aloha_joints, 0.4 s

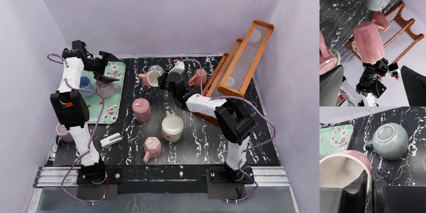R joints 39 109 68 26 18 34, 455 20 160, 91 34 -24, 20 -87 -46, 8. L joints 9 120 114 -62 47 -60, 465 234 212, 37 -68 -63, 70 -23 67, 89. Camera -179 20 953, 50 1 -86, 0 -100 -1
[0.158, 2.101, 1.995, -1.080, 0.817, -1.039, 1.00, 0.688, 1.904, 1.189, 0.457, 0.312, 0.588, 0.09]

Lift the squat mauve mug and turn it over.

[0.214, 1.873, 1.783, -1.196, 0.417, -1.089, 1.00, 0.688, 1.842, 1.340, 0.152, 0.339, 0.584, 0.00]
